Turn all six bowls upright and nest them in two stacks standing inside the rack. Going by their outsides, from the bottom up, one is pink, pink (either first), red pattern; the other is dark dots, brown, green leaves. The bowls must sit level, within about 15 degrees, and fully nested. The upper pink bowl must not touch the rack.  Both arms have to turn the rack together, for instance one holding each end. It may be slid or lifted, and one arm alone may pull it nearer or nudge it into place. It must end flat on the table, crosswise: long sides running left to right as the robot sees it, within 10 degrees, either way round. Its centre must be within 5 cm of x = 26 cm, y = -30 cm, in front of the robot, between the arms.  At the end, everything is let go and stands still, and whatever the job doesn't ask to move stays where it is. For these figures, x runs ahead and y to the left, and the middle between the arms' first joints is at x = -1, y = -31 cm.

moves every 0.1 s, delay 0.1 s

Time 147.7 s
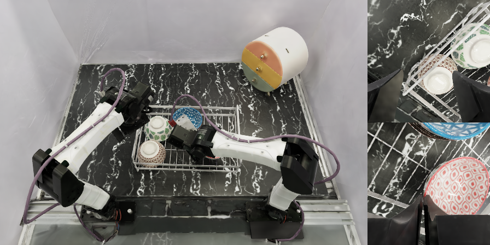C558 R514712353499585553579468552004 L448694362467586540577500564071

R503504499
hold
hold
hold
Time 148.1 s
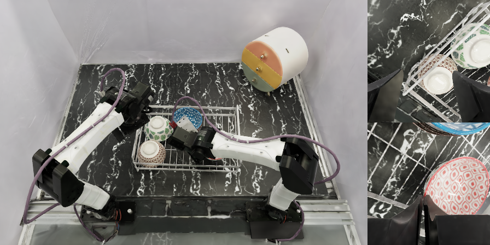C558 R514713353500585552579468553004 L448694362467586540577500564071

R500499500500500500523
R500499500500500500523
R500499500500500500520
R500500499
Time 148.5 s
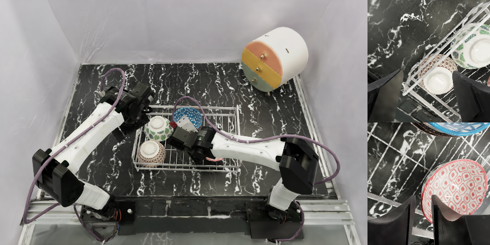C558 R514713353500585553579468552025 L448694362467586540577500564071

R498492497
R496484496
R493471495
R490459494
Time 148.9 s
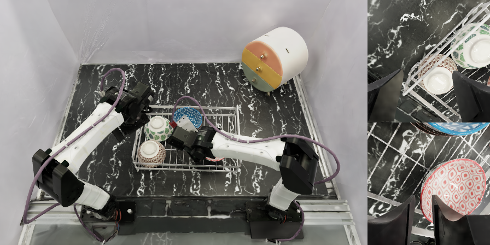C558 R514710353500585553579467552025 L448694362467586540577500564071

R492459496500500508500
R498465499499499514500
R503472501498499519511 L506496497500502500500
R501471503497497525511 L512493494500504500500
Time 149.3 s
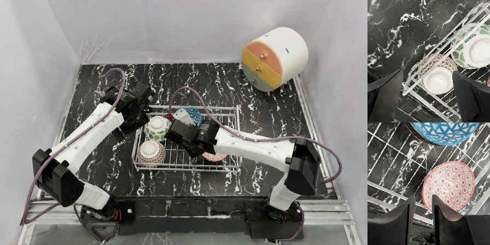C558 R512699353491583555582474552028 L448694362467586540577500564071

R495471507498496528508 L522489490500507500500
R489474508498493529500 L529485486500510500500
R485475507498492529500 L533489485501510499500
R483475508498491530500 L534497485501510500500
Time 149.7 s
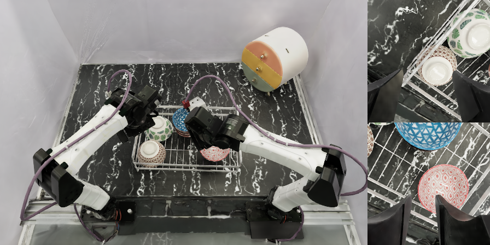C558 R515691357472578556586495550036 L456692358472586543584500554071

R482472508499490531500 L525513488500509500500
R481469509500490532500 L518525493500509500500
R480467508501489532500 L509536498500506501500
R479466508502489533500 L507537502502505499500
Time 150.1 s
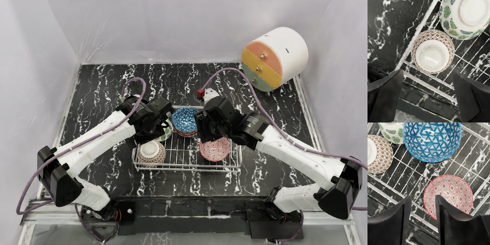C558 R515685361453568555584517551036 L461699353474586543589504546071

R479465508502489533500 L509522506504504497500
R480464508502489533500 L510508507504503496500
R480461508503489534500 L510498507504502496500
R480459508503489535500 L507496505503502497500
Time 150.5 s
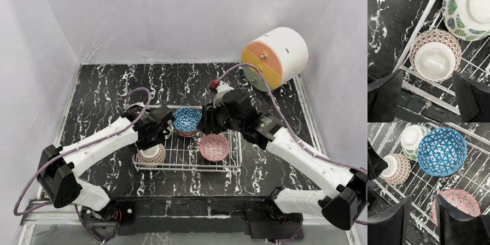C558 R514679366436554555577537553036 L462705354475586544590503544071

R481458506503489535500 L505496503502501497500
R481455506504489535500 L504496502502501498500
R483453506505489535500 L503497502
R484452505505489535500 L502498501
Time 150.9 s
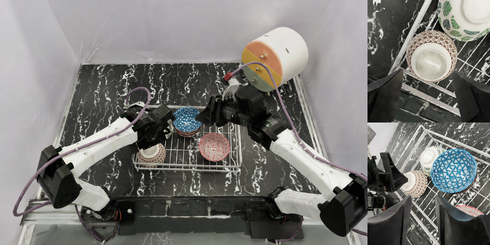C558 R512674371423534554563556554036 L463705354477586546590501543071

R486459501505490528500 L502499501
R487460499506490526500
R489465499506490523500
R491469501505491522500
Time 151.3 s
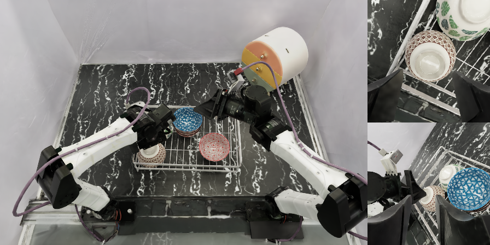C558 R511666373416514553547567557036 L463705354477586546590501543071

R493476500504492516500
R492480499503492514500
R493482497503492513500
R495483499503492513500
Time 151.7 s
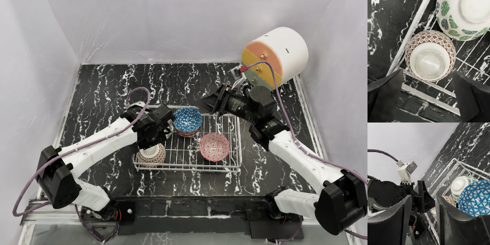C558 R510661375415501552537572559036 L463705354477586546590501543071

R496486500503493512500
R496485500503493512500
R496486498503493511500
R496489496503494508500
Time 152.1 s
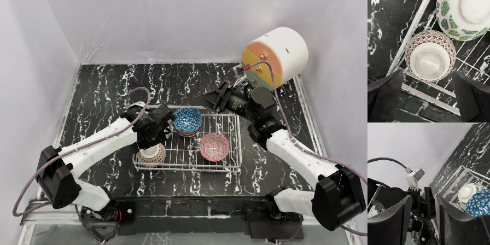C558 R509659377414493551530575559036 L463705354477586546590501543071

R497493495503494505500
R497495494503494503500
R497498494502495502500
R497500495502495501500
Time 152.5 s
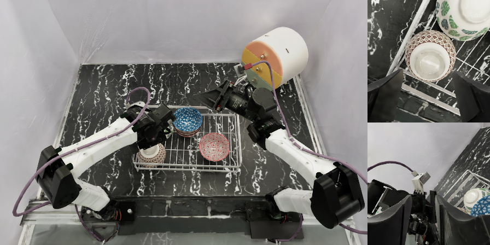C558 R509656376414488549524575561036 L463705354477586546590501543071

R498501496501496500500
R498501497501497500500
hold
hold
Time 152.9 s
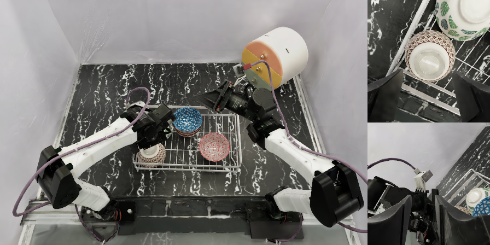C558 R508656375412487546522575563036 L463704354478586546590500543071

hold
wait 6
L500506500
L501513499
L501518499
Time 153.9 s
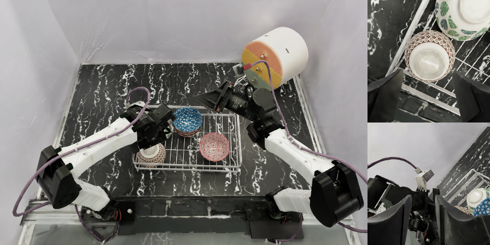C558 R508656375412487546521575563036 L463704355478586547590500543071

L500523498
L498524497
L498522498
L498520498
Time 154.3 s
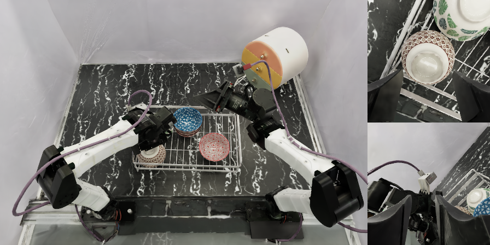C558 R508656375412487546521575563036 L464708355479586547591500542071

L498519498
L498519498
L498519497
L497517497
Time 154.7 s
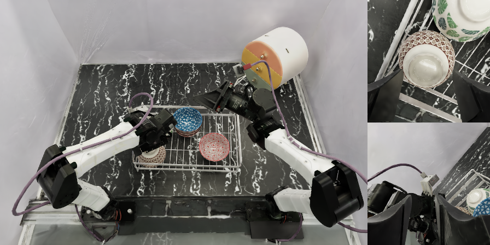C558 R508656375412487546522575563036 L464711355479586547591499542071

L496514497
L496512497
L496511497
L495511496
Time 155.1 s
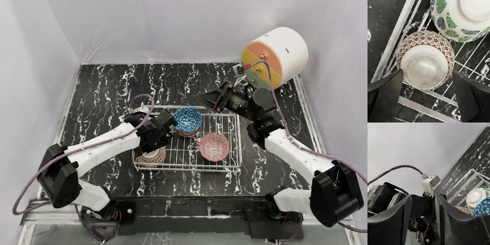C558 R508656375412487546522575562036 L465712355480585548591498542071

L495511496
L495509496
L497505498
L498502499
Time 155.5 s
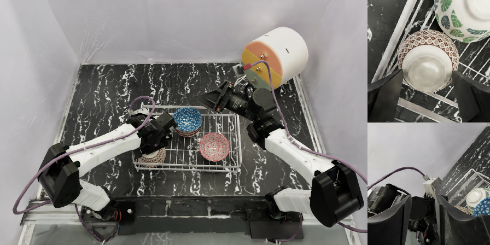C558 R508656375412487546522575562036 L464714354478586547591500542071

L498502499
L498502499
L498502499500500500493
L498502499500500500493
L498502499500500500487
L498502499499500501487
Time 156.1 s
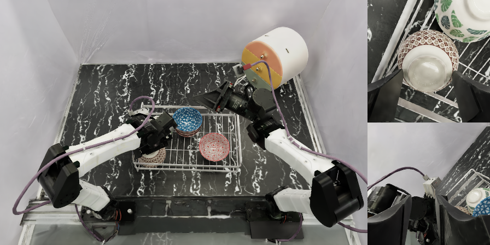C558 R508656375412487546522575562036 L464714354479586547591499542071

L499502499499500501481
L499503499499500501484
L499503499499500501477
L499504499499500501478
